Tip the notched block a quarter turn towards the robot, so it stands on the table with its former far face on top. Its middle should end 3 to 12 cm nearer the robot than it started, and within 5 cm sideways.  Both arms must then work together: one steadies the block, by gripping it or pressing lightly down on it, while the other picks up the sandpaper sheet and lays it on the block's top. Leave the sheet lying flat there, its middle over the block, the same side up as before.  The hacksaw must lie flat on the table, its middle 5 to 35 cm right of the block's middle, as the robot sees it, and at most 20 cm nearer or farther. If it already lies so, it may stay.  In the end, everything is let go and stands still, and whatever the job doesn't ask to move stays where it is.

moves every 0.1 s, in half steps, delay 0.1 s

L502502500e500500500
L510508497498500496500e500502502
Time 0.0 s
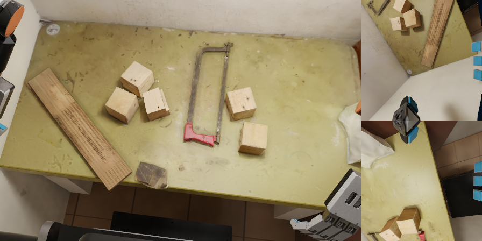C569 R609755286507584554587468538142e598648285 L379702353512564576493577437144e380634300

L520518496497500492500e502504504
L527526493497498488500e503506506
L537532489494498487500e505508507
L545538486492496483500e507510509
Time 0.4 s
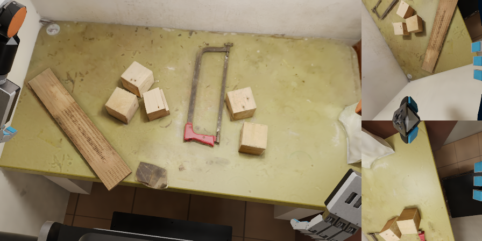C569 R609755286507584554587468538141e598648285 L384706351516564575499576435144e380634301

L554544483491496479500e507512511
L562548480491494477500e507514511
L570548477489492475500e508516513
L575548475487490473500e510518515
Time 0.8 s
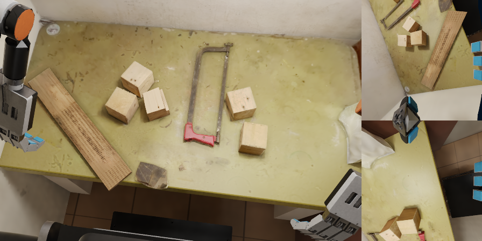C569 R609755286507584554587468538141e598648285 L395715348523566572512571431144e381637303

L581548474486486471500e510520515
L587544473486484469500e508520515
L591540471486482467500e508520515
L593536472484478468500e510522515
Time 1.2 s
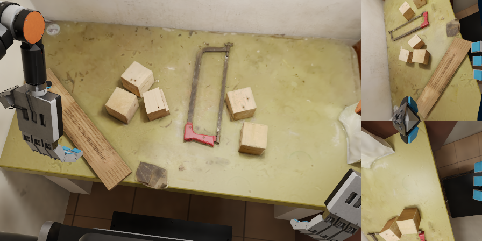C569 R609755286507584554587468538141e598648285 L415725342532566568537557427144e383641307

L596530476482474470500e512526517
L596526478482470470500e512526517
L595522482480468468500e510526515
L591516489478466470500e512528515
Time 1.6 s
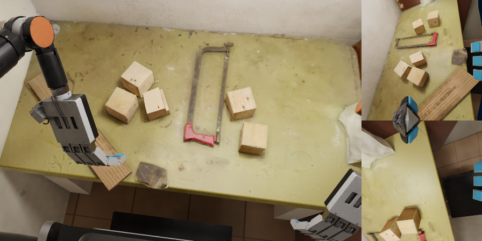C569 R609755286507584554587468538141e598648285 L437731337534567566564535432144e385647310

L586512497478462472500e512530515
L583508504477460475500e512528515
L576508511475458477500e512532515
L569510520475456479500e512532513
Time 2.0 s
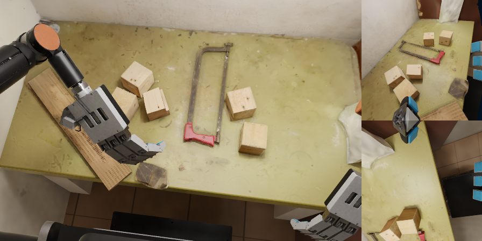C569 R609755286507584554587468538141e598648285 L456733338529571564587509451144e388652313

L562508527473456479500e512530513
L552510532473456481500e511532511
L543514537472454485500e511530511
L535518540472454487500e511530509
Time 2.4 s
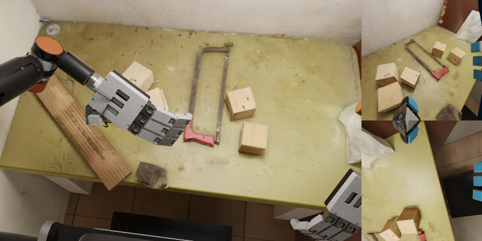C569 R609755286507584554587468538141e598648285 L468735344519580557598488484144e390659315

L527522543472456489500e511530509
L518524544470458490500e509530509
L510528545473458491500e509530507
L503534542473460493500e509526505
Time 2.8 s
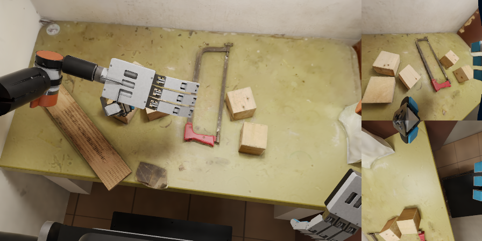C569 R609755286507584554587468538141e598648285 L474739354509589544596480520144e392665317

L499534538473462493500e509526505
L492536537475464495500e506522503
L490536531477468497500e506520503
L487534528479470496500e506518503
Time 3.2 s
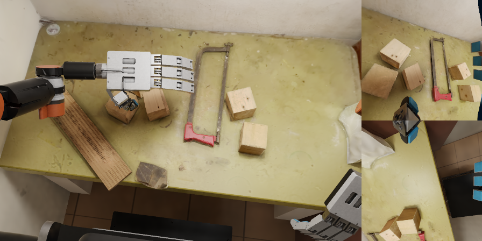C569 R609755286507584554587468538141e598648285 L473746363503596528585483550144e393670318

L487532524481472496500e504516501
L486530520482478498500e504516501
L488526516486482500500e504514501
L489522511490484499500e504508501
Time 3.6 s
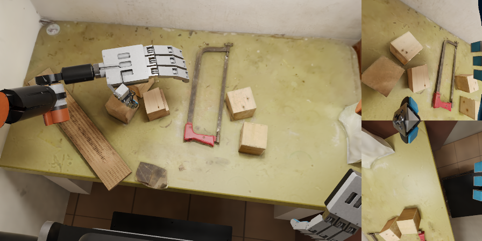C569 R609755286507584554587468538141e598648285 L470752368501599514573490568144e394673319

L493516505492490499500e502506500
L497510504496496500500e502506500
L498502502e502502500
hold
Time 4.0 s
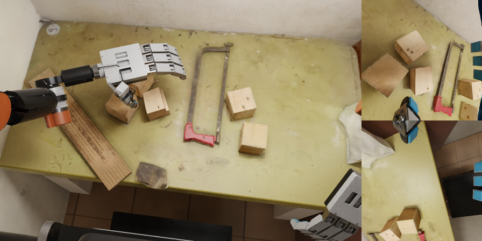C569 R609755286507584554587468538141e598648285 L468755370500600510569493572144e395675319

hold
hold
hold
L502512500500500500460
L504524498500500500460
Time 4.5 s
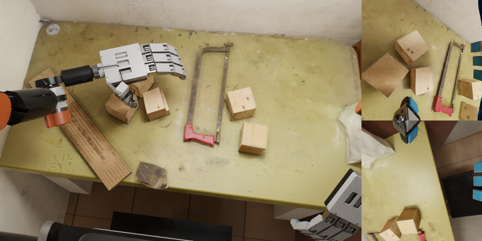C569 R609755286507584554587468538141e598648285 L468755370500600510569493572120e395675319

L503530496498500500505
L504530498
L502530498e487528508
L502528498e483528508
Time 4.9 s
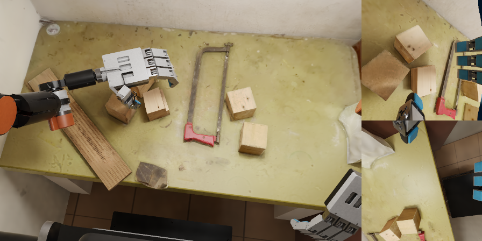C569 R609755286507584554587468538141e598648285 L469761369500600509569493572100e395680319

L502526500
L502516500
L500516500500500500489
L500520500500500500489
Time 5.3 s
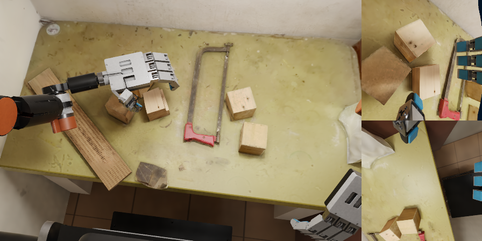C569 R609755286507584554587468538141e598648285 L470765369500600509569493572099e394684320

L500524498
L500520498
L500518498e486520504
L502516500e486520504
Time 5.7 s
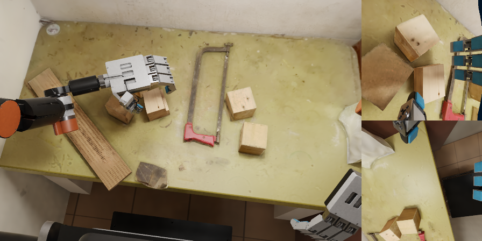C569 R609755286507584554587468538141e598648285 L470770369500600509569493572083e394689320

L500514502
L498514500
L498512500
L500510500
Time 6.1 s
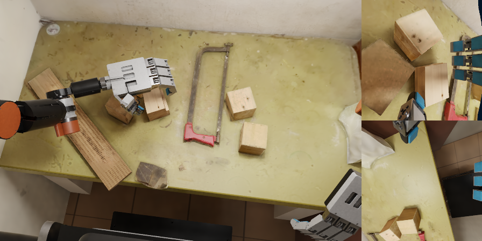C569 R609755286507584554587468538141e598648285 L470773369500600509569493572083e392692320

L500510500
L500510500
L500508500
L500508500
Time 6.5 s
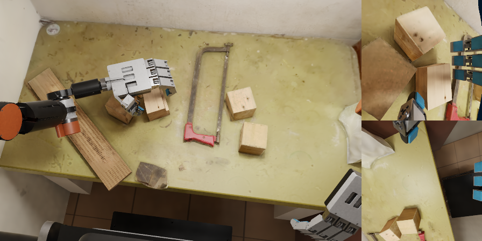C569 R609755286507584554587468538141e598648285 L470775369500600509568493573083e392694320

L500508498e488510501
L500504498e488508501
L498502502
L498504502
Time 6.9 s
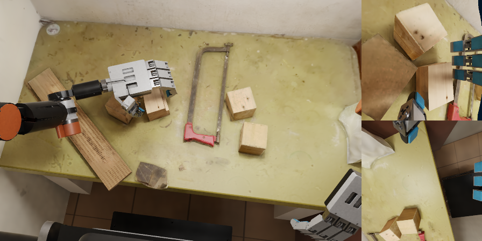C569 R609755286507584554587468538141e598648285 L470776369500600509569493572083e391695320

L500506500
L500506500
L498506500
L500506500
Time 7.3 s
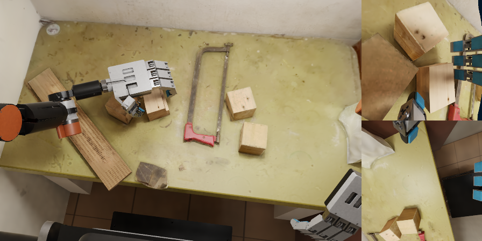C569 R609755286507584554587468538141e598648285 L470777369500600509569493572083e391696320

L500504500
L500504500
L502504502500500500463
L502502502500500500463
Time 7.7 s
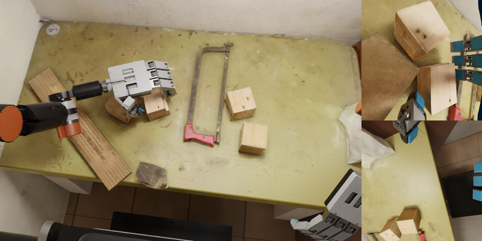C569 R609755286507584554587468538141e598648285 L470778369501600509568493573071e391697320

L502502500
L502502500500500500506e492504501
L500500500500500500505e490504501
L498502500500500500506
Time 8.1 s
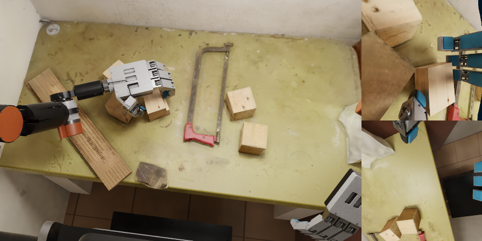C569 R609755286507584554587468538141e598648285 L471777369501600509569493572052e391698320

hold
L498502500500500500505
L498502500500500500505
L498502500500500500505
L498502500500500500505
L498502500500500500505
L498502500500500502505
L498502500500500502505
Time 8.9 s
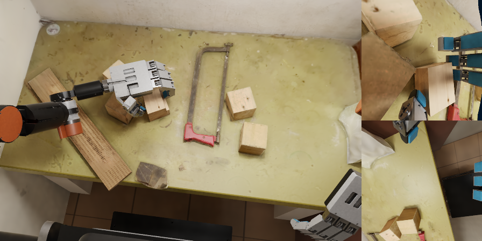C569 R609755286507584554587468538141e598648285 L471777369501600510569492572052e391698320

L498502500500500500505
L498502500500500500505
L498502500500500500505
L498502500500500500505
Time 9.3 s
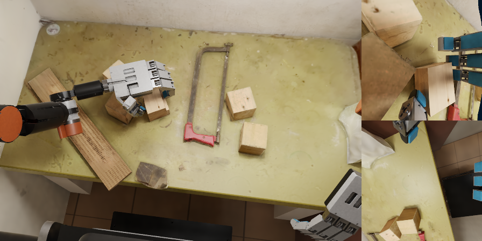C569 R609755286507584554587468538141e598648285 L471777369501600510569492572052e391698320

L501494492513506504505
L504486485527512509505
L508484483530512510505
L510484483529512508500
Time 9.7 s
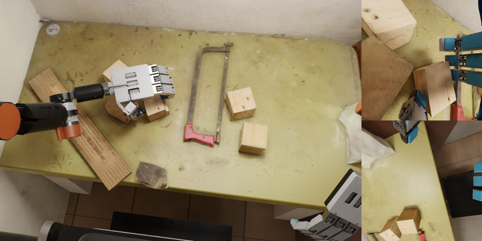C569 R609755286507584554587468538141e598648285 L471776368497597523573486567051e391694320

L508486483529514507505
L508490483529514507506
L508492483531514506505
L506494483531514506500e496486500
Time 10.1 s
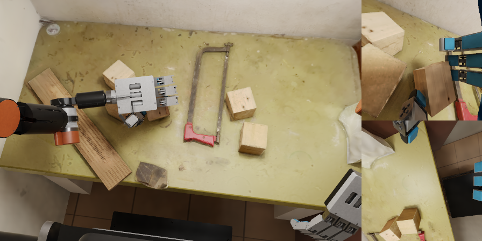C569 R609755286507584554587468538141e598648285 L473774364496589546581476554051e394687320

L506496483529514505500e492492503
L506494483529514503505
L504498483531514502505
L504502483531514502500
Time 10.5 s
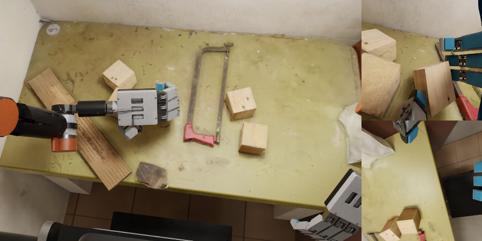C569 R609755286507584554587468538141e598648285 L474773361499575566587468538051e394685320

L503502490516508502500
L503504490514508500500e488508503
L503502490524510499500e484514504
L501502490516508500500
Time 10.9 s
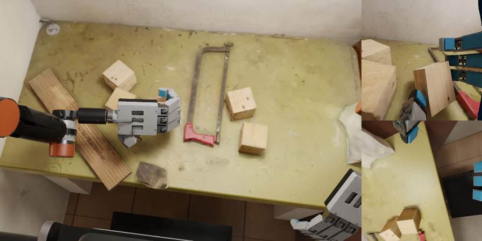C569 R609755286507584554587468538141e598648285 L475773358504562578589463525051e394686320

L501504490514508500500
L501504492520508498500
L503506490518508498500
L501504494510506501500
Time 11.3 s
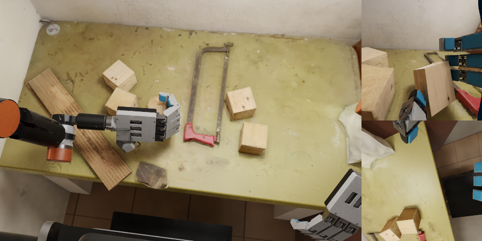C569 R609755286507584554587468538141e598648285 L476773356510551585590459514051e393689320

L501504496510504501500e486510504
L501504496514506498500e484516504
L499504494512506497500
L500504496510504499500
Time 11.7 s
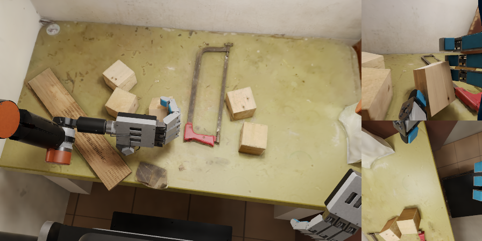C569 R609755286507584554587468538141e598648285 L476774355514543589590458506051e392691320

L500504496508504499500
L500504496506504499500
L500504498506502499500
L500504498508502499500
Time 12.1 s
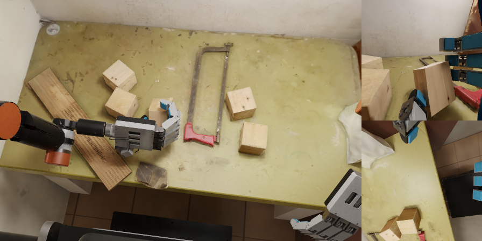C569 R609755286507584554587468538141e598648285 L476775354517537591590457501051e392693320

L500504498506504499500
L502504498506504499500e488512501
L502504498506502499500e486512502
L500504498506502499500
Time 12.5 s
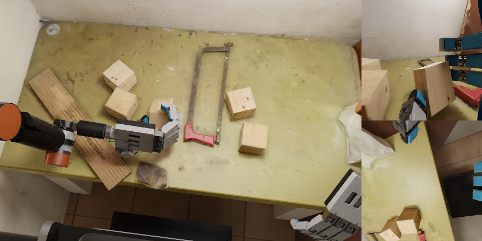C569 R609755286507584554587468538141e598648285 L477776354520532593590457496051e391695320

L500506496506502499500
L498506498506502499500
L500506498506504499500
L500504498
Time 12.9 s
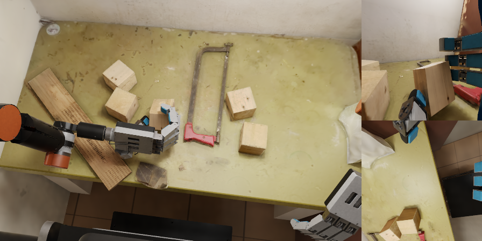C569 R609755286507584554587468538141e598648285 L477776353522527594589456492051e391697320

hold
hold
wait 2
L500502500502500500540
L500500500502500500540
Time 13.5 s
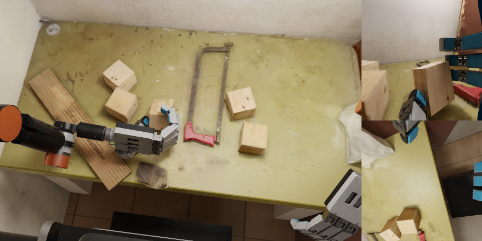C569 R609755286507584554587468538141e598648285 L477777353523526594589456491058e391698320

L500500500500500500517
hold
hold
hold
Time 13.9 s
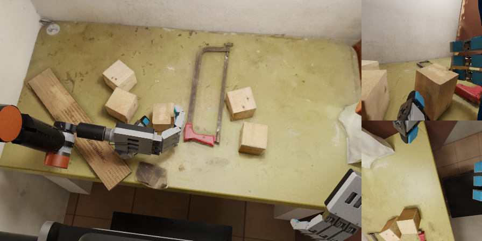C569 R609755286507584554587468538141e598648285 L477777353522526594589456491082e391698320

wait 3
L500492498500500500522
L500484496500500500522
L500488498500500500510
L498496500
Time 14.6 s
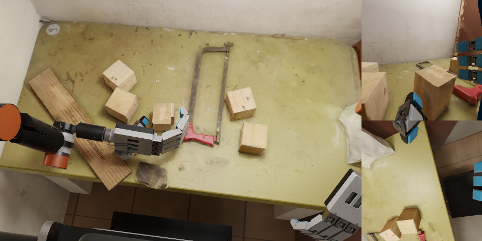C569 R609755286507584554587468538141e598648285 L477775352523526594589456490101e391696321

hold
hold
hold
L495490509498500502500
L492482515495500507500
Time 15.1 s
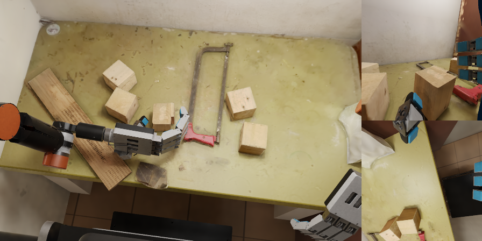C569 R609755286507584554587468538141e598648285 L476775352523527594590457491101e390695321

L492478517495502509500
L492476517497502508500
L490476517497500508500
L494484513
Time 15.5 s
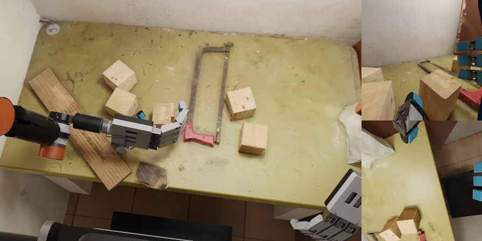C569 R609755286507584554587468538141e598648285 L475771356522532592592462492102e390688321

L494486513497502504506
L490482515495502509506
L491478521497500508500
L490478519495500509500
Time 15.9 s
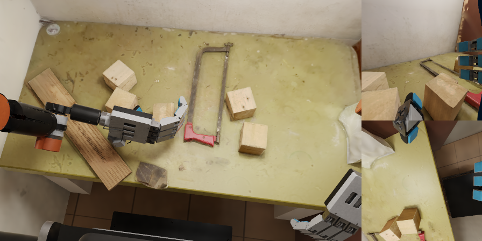C569 R609755286507584554587468538141e598648285 L473767359520536591594466492106e390682321

L490480519495502509500
L494486513
L494490513497502506500
L490490517495502509500
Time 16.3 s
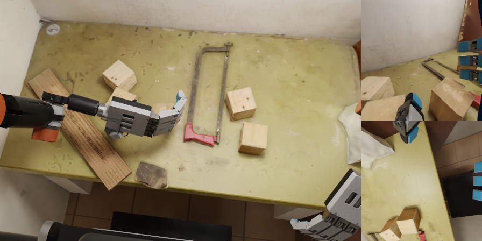C569 R609755286507584554587468538141e598648285 L471764362519540589595471493106e390678321

L491488521497502508500
L490490517495500509500
L492490515497500506500
L492490515497502506500
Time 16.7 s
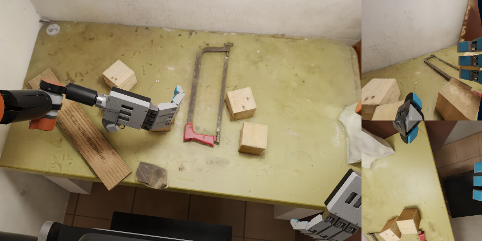C569 R609755286507584554587468538141e598648285 L469762366517545588597477493106e390676320

L493494511
L495496511499502504500
L495498511
L495498511499500504500
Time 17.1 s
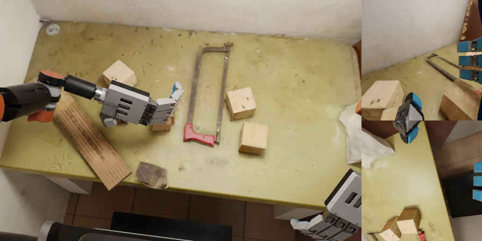C569 R609755286507584554587468538141e598648285 L467760368516548586598480493106e391675320

L495498509497500504500
L495496509499502504500e492502503
L495498507e492504503
L497498508498500502500
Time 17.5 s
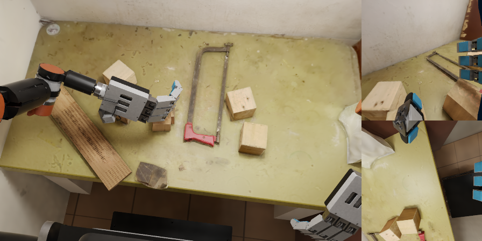C569 R609755286507584554587468538141e598648285 L466760370515549586598483492106e391676320

L497500506
L497500504498500502500
L497500504
L499498504500500502500
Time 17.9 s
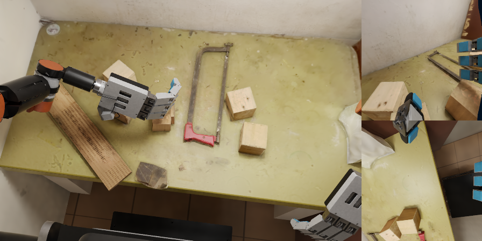C569 R609755286507584554587468538141e598648285 L465759372514551585599484493106e391676321

L498500502499502504500
L499500504
L499500504
L498500502
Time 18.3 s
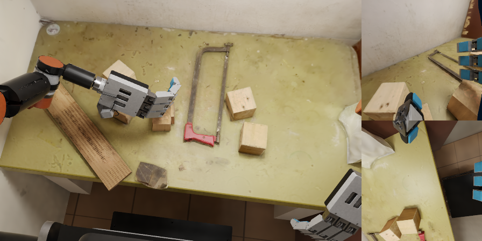C569 R609755286507584554587468538141e598648285 L465759373514552584599486492106e391677321

L498500502498500502500
L498500502
L499500504
L499500504498500502500
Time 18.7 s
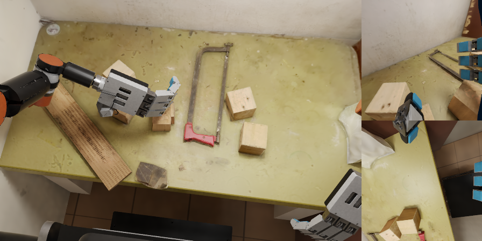C569 R609755286507584554587468538141e598648285 L464759373513552584599487492106e391677321

L498500502
L498500502e490504503
Le490502503
hold
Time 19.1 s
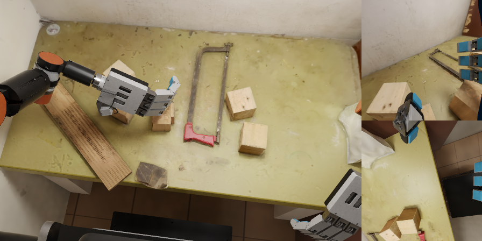C569 R609755286507584554587468538141e598648285 L464759374513553584599488492106e391678321

hold
hold
L496502502498496502500e502500500
L489506511490488503500e504500500
L479512523482476502500e504506500
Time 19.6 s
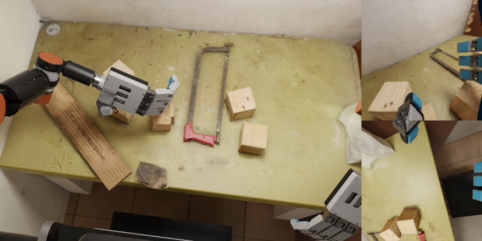C569 R609755286507584554587468538141e598648285 L463759375510555583599489496106e390678321

L467518528476464501500e506504499
L458520533468456502500e508504499
L452520536464450500500e508508499
L448518537461446497500e508506499
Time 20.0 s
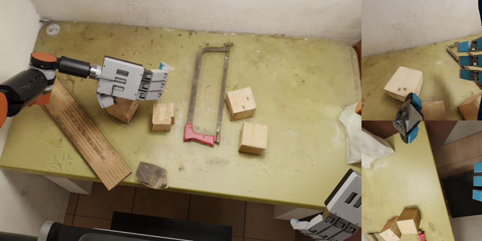C569 R609755286507584554587468538141e598648285 L456762380490569571597491522106e391679321

L448514535461442493500e508506499
L450510534461442491500e508506499
L454502532462446487500e506508501
L460498531468450484500e506508499
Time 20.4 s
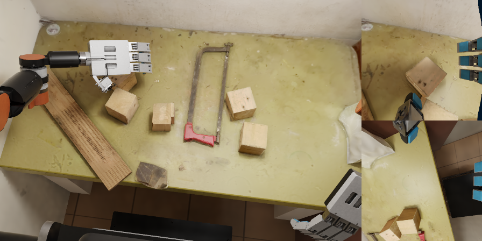C569 R609755286507584554587468538141e598648285 L444765389470590532574501567106e393680321

L465496528472454483500e506506499
L471494524478462487500e506504499
L480494517485474490500e504502500
L489494509491484493500e502502500
